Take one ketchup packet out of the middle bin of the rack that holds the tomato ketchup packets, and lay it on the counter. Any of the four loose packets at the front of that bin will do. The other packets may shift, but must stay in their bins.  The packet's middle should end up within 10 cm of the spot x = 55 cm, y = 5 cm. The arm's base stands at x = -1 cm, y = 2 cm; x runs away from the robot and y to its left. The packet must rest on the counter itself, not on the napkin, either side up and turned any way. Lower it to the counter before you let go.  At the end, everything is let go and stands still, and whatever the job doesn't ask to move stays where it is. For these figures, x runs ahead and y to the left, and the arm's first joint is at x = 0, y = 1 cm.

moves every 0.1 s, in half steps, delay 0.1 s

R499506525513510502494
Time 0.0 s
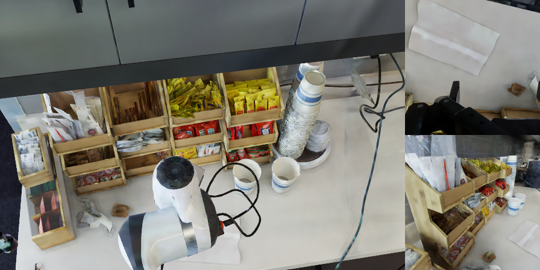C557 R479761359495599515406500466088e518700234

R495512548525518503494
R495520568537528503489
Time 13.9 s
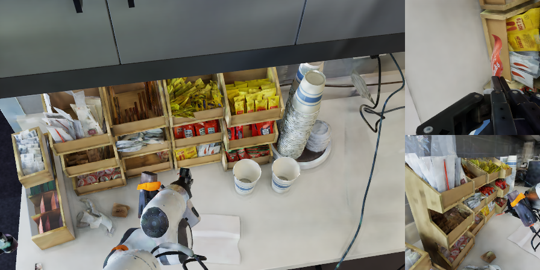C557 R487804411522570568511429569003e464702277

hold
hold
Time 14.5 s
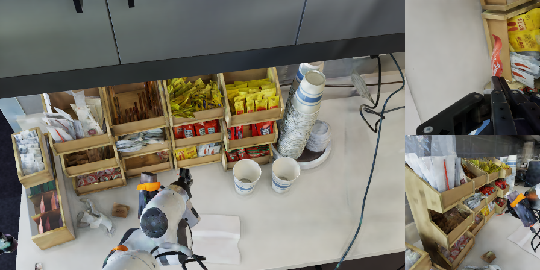C557 R486806410522570568511429570003e463702278

R501576494
R503566495
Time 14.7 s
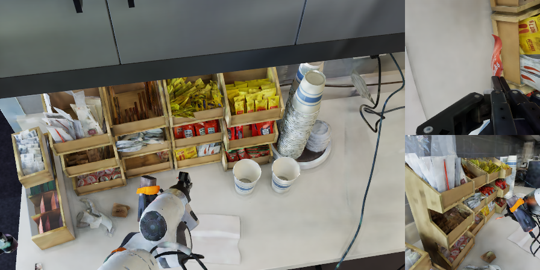C557 R486811410523570568510429570003e461703281

R502554498
R498542500
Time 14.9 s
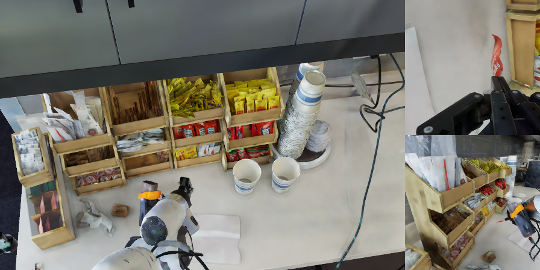C557 R487817409523570567511430570003e460705286

R494534501
R494528503
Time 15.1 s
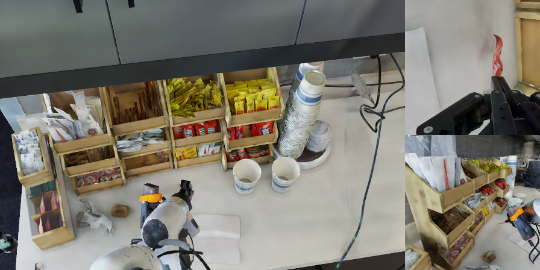C557 R487820408523571567511430570003e460706289

R495516505
R495512505
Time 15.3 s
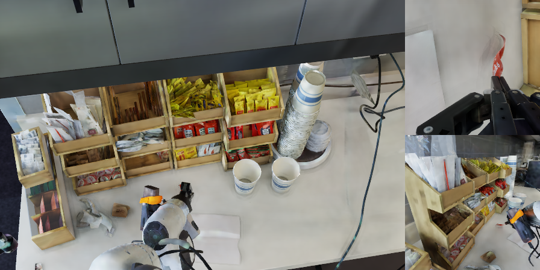C557 R487823408523571567512430570003e460706291

R493510505
R493512505
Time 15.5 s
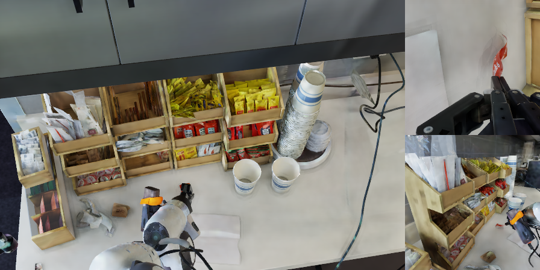C557 R487824408523571567512430570003e459707292

R493514505
R495514505
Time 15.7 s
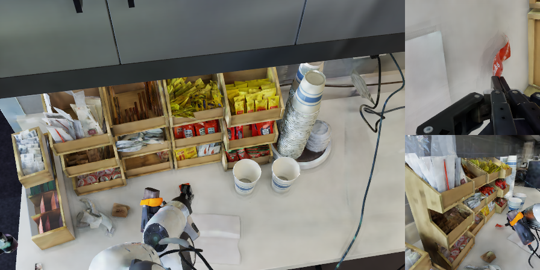C557 R487825407523571567512430570003e459707293

R495510507
R493504507
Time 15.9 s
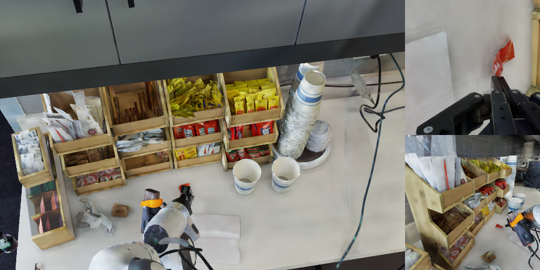C557 R487826407523571567512430570003e459708294

R493504505
R493504505
